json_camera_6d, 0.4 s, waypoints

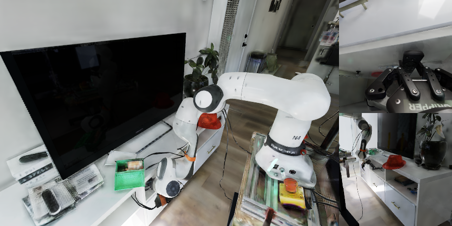R -118 435 1036, -41 28 87, -84 27 -48, 37. Camera 744, 3 -84 -54
{"arm": {"position": [-0.118, 0.435, 1.036], "rotation": [0.369, 0.921, -0.122, -0.836, 0.272, -0.476], "gripper": 0.037}}

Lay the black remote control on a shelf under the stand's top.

{"arm": {"position": [-0.113, 0.439, 1.039], "rotation": [0.372, 0.918, -0.134, -0.842, 0.273, -0.466], "gripper": 0.000}}
